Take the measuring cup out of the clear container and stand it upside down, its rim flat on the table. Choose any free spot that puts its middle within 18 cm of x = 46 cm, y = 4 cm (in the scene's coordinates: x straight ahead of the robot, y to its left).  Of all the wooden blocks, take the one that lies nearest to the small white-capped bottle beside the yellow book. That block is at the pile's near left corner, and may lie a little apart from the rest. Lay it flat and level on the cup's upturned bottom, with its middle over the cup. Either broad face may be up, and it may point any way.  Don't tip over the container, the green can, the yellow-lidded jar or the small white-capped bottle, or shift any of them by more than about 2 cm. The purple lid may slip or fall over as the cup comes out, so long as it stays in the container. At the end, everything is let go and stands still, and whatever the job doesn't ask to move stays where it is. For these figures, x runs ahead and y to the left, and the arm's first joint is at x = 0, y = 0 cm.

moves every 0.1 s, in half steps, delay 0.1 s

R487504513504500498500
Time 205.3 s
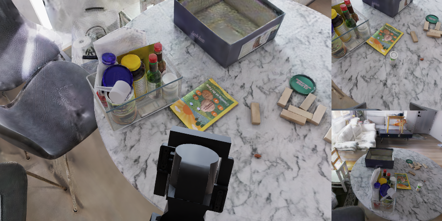C557 R511637300520566573597498474074

R475506528508500499500
R459516541513502497500
R447534547511502499500
R457550532503504500500
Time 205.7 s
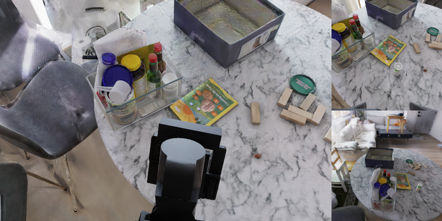C557 R505633309520554582597499477074

R459560531500508500500
R457562540501508498500
R458564536498508499500
R458570536498508496500
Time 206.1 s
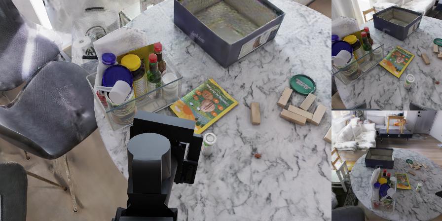C557 R497634317520546587597501477074

R459566541501508496500
R464564532498508496500
R464570532498508496500
R460568540502508494500
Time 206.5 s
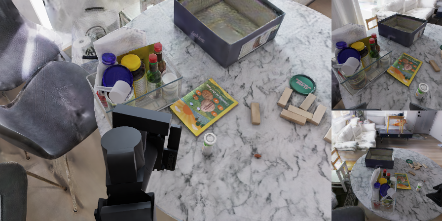C557 R490636325522537590597502476074

R465568531499506494500
R462574531496506492500
R460572537501506493500
R465566531498506493500
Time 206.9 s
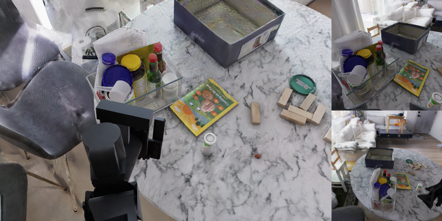C557 R482637334523527594597504475074

R463570530498504493500
R460564540503506493500
R464560532501504493500
R461566533498504490500
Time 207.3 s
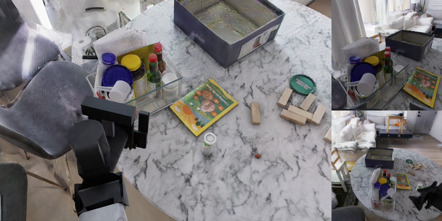C557 R474642341524520595597505475074

R463550537503504490500
R460540540506504489500
R474536526500502490500
R481530521500504490500
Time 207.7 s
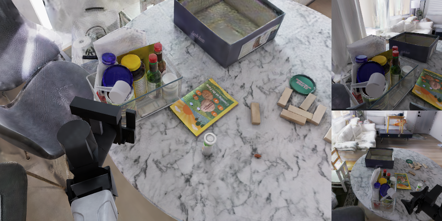C557 R468646347525515596597504474074

R482524522502504491500
R477526522502502491500
R478534518498500490500
R480534515496500492500
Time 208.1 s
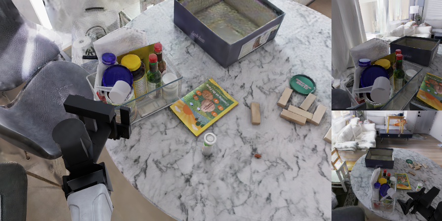C557 R466646351526510596596505474074

R483530515496502492500
R483528515498502493500
R482528513498500493500
R483530512498500493500
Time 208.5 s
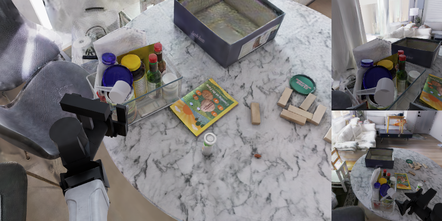C557 R464646353526508596596505473074

R487530507496500492500
R489530504493500492500
R493528502493500492500
R493528502494500495500
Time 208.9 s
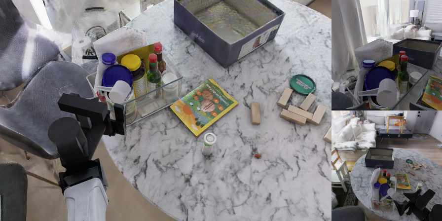C557 R463646354526506596596504473074

R493528502494500495500
R493528502494500495500
R494526501494500495500
R496516499
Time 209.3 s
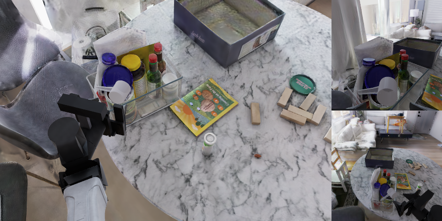C557 R463649354526508596596502473074

R498506499
hold
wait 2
R505506517501504498500
R508510532504506498500
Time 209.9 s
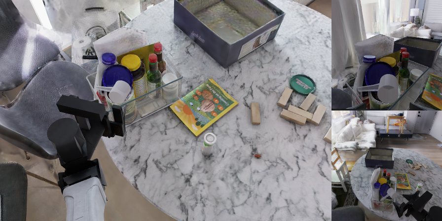C557 R462650355527508596596501473074

R510510529504506498500
R517510527
R520502526
R520496529503504500500
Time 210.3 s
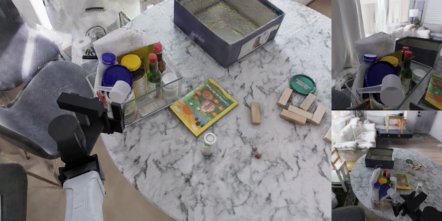C557 R461652359528507596596500472074

R524496527
R524500524503504500500
R522504523
R521506522
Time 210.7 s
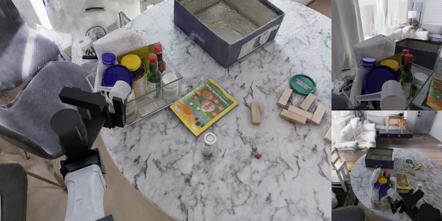C557 R463652362530506595596500470074

R521502522
R519500518
R516498513
R514500508
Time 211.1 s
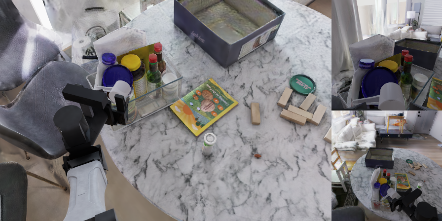C557 R464652364531506595595500469074

R514502508
R512502507
R513502506
R512500504
R507500503
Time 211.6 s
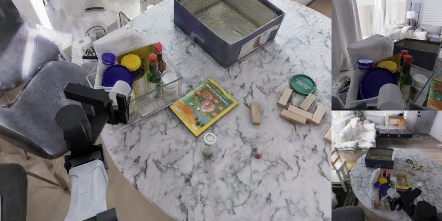C557 R465653365531506595595500469074

hold
hold
hold
hold
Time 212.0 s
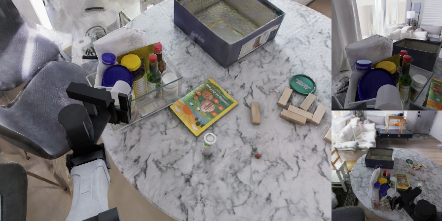C557 R466653365531506595595500469074

hold
R500502500500502500460
R500502500500502500460
R500500500500502500470
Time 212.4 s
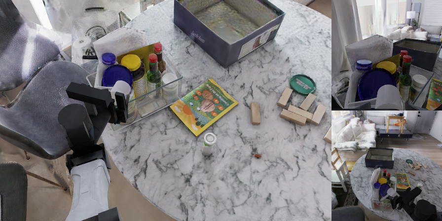C557 R465653365530506595595500470042

R500498500500502500489
R500498500500502500489
R498498499500502500489
hold
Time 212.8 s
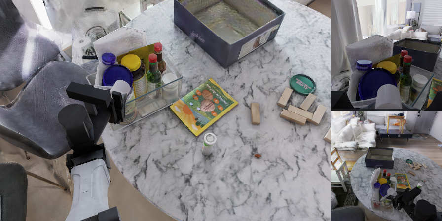C557 R465653366531505595595501469041

hold
hold
hold
hold
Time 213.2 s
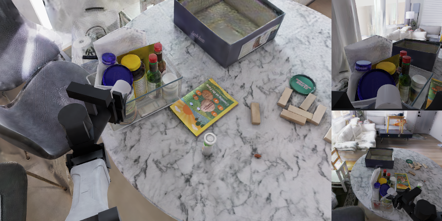C557 R466652366532505595595501468041

hold
hold
R498488499497498500490
R500474497494496501490
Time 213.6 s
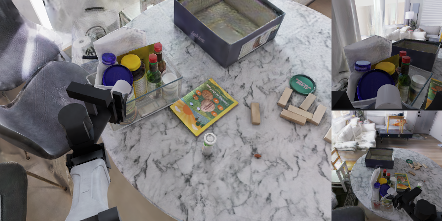C557 R466653365532506595595500468041

R499454494490494502490
R499436489489492504490
R506430477488492506490
R514424473488490508490
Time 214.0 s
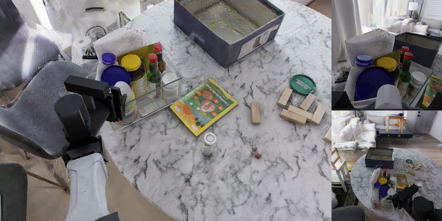C557 R465653364530519594595492471041

R525428469486490512490
R532434467484488513490
R533444462482488513490
R533458459480488512490
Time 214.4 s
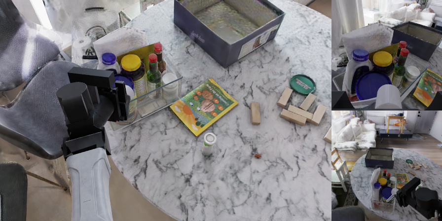C557 R471650358526536590596488477041

R528466459477486512490
R525468459476482514490
R525468456475482516490
R530482450472482513490
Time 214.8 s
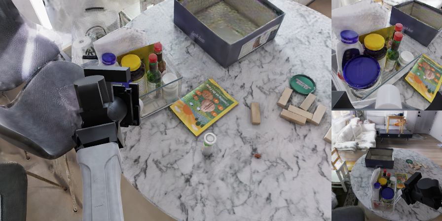C557 R477652350521556580598486484041

R529496451470480512490
R525500453468478511490
R524506455468478511490
R524520458466478511490
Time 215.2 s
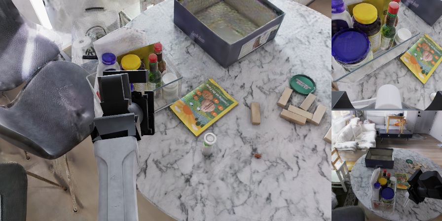C557 R484655340514574566599487493041

R525540456461478510490
R527554457457478509490
R528560456457478509490
R527556457460478509490
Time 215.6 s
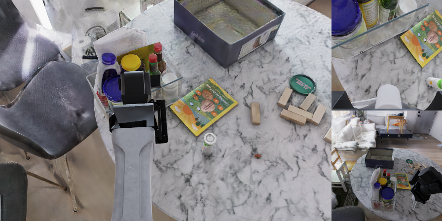C557 R490663331508589544599489504041

R528554459460478509490
R524552463464478507490
R518540478477482507490
R508538486485488506490
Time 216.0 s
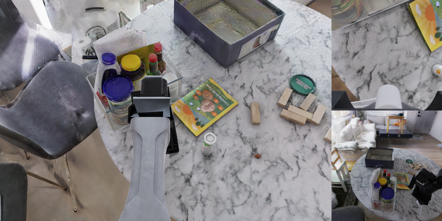C557 R495673323503597523599493514041

R503532493492492507490
R503534493493494505490
R505536491493496505490
R504540488492496504490
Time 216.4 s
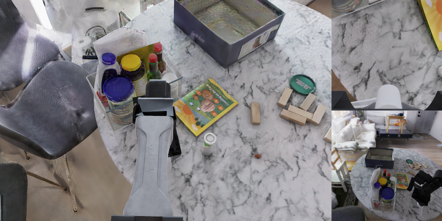C557 R496676323502598521598494518041

R504540483491496505490
R502540481491498505490
R504538483491498505490
R504538483491498505490
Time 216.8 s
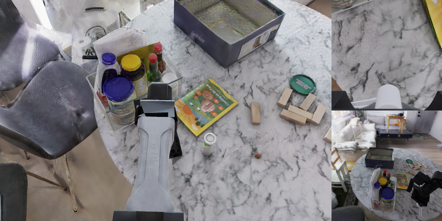C557 R496679323502598519598495519041

R503536484491498505490
R501532483492500504490
R500526484493500505490
R498520486495500503490
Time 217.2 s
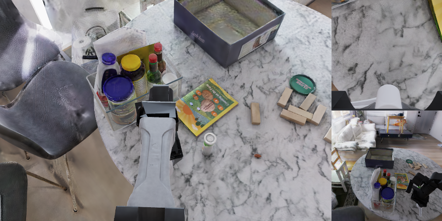C557 R497681322501599517598495519041

R500520487495500503490
R500520487495500503490
R500518487495500503490
R500516487
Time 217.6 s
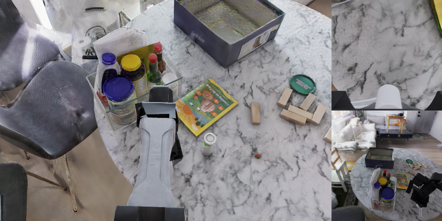C557 R497682321501599516598496519041

R501510493
R500504497
hold
hold
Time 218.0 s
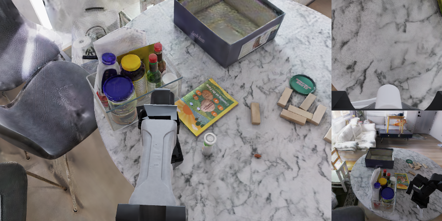C557 R497684320500599515598497519041

hold
hold
R500500500500500500523
R500500500500500500523
R500500500500500500517
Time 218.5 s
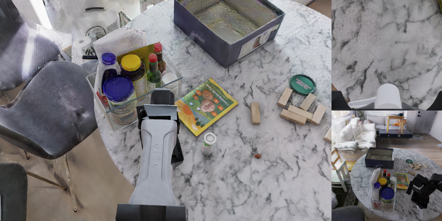C557 R497684320500599515598498519066

hold
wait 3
R500470500507502501500
R500442500514504501500
R518410512529508503500
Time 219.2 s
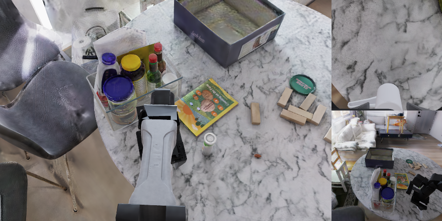C557 R497684320499599514598498519064

R537378527543510504500
R565370544554514503500
R579380548557514502500
R574406542549510503500
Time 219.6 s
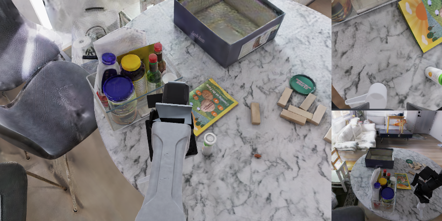C557 R506669328500592539599495511064

R565426531540508504500
R547438525533504504500
R548438526534504502500
R552434531537504502500
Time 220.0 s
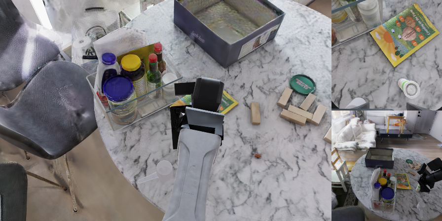C557 R518664334502584554600496504064

R559430532537504502500
R563440530534504502500
R563448533533504501500
R562458537532502502500
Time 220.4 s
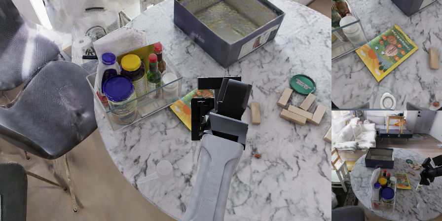C557 R531659341505572569600496498064

R540470524522500502500
R541490528516500503492
R547504538516500503492
R562512547519502502500
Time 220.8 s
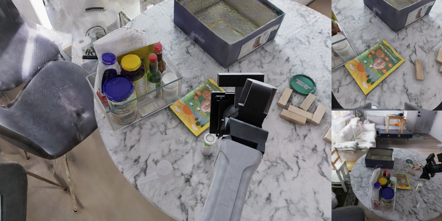C557 R540658346505564577600497496054

R551500536514502501500
R551492536516502500495
R552486547521500499495
R561494555524500499500
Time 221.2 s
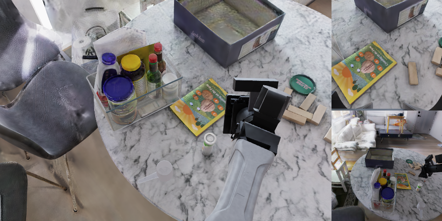C557 R549663351507559581600498494050

R548498536514500501500
R543514529510502503500
R544516538513500500500
R547520543514500498500
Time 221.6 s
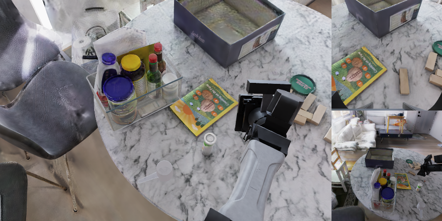C557 R558669356507554584600499492051

R538516533510500500500
R533512526509502502500
R529502528511500499500
R527494530511500499500
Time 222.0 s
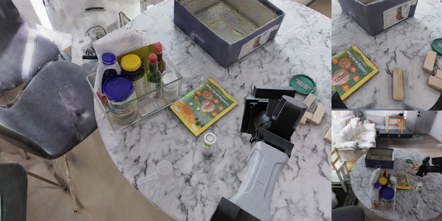C557 R563677359507552585600500492051

R523494526508500499500
R521492522508502499500
R519488521508502499500
R518486519508502499500
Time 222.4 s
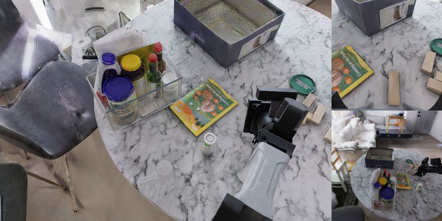C557 R566681361507551585600500492051

R517486521508502499500
R518486519507502498500
R518488519507502498500
R515484517506502499500
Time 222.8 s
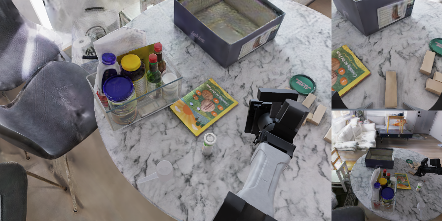C557 R568682362507551586600500492051

R512480514506500499500
R508474512506500499500
R507474511506500499500
R506476512
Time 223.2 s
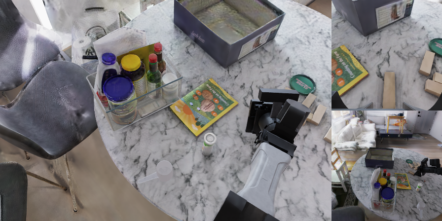C557 R568683362507550586600500492051

R506476512
R504480508
R500492503
hold
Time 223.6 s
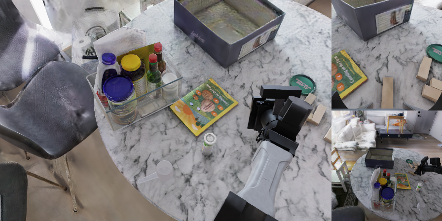C557 R569680364508548587600498492051

hold
hold
R501508508
R502514520500502500500
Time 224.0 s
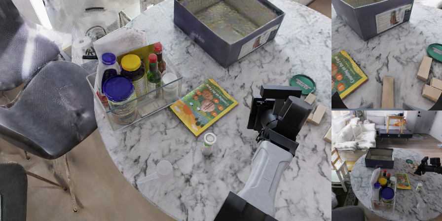C557 R569680364508548587600499492051

R502524530500504500500
R499528533
R500526526
R496522525
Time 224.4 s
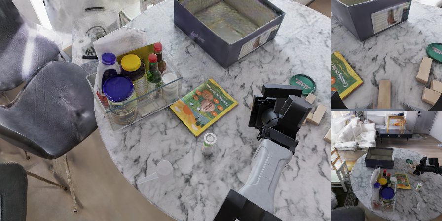C557 R572684367509548587599500490051

R491516524
R488512524
R485514522
R485514522498502499500
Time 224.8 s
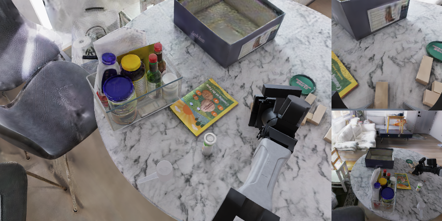C557 R573686370509548587599500489051

R485516522
R487516520
R485512516
R486508512
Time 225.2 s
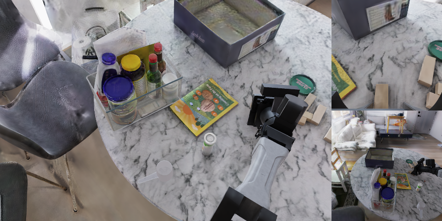C557 R573689371510548587599500489051

R487502510
R487500510
R487500510
R487502510
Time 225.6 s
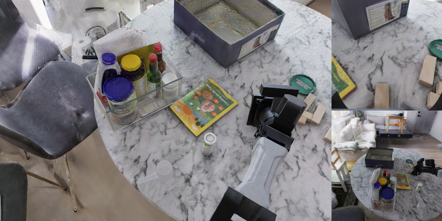C557 R572689372510548587599500488051

R491502508
R497502503
R504502498
R505502497
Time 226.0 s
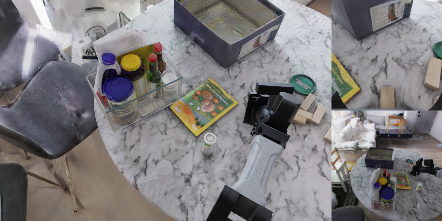C557 R570689373510548587599499489051

R503502497
R503502497
R503502497
R503502497
R503502497
hold
R501502498500500500460
R501502498500500500460
R498502499500500500473
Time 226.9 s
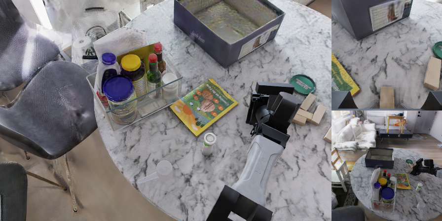C557 R570689373510548587599499489021

R498502499500500500489
R498502499500500500490
R500502497500500500490
hold
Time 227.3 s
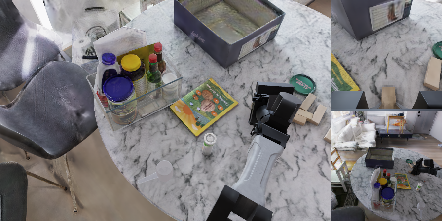C557 R571689373510548587599499489020

R497502497
R498504496
R498504496
R498502496
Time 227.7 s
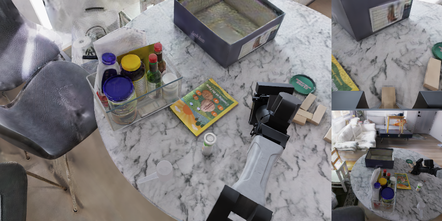C557 R571689373510547587599499489020

R498502496
R498502496
R497502497
hold
hold
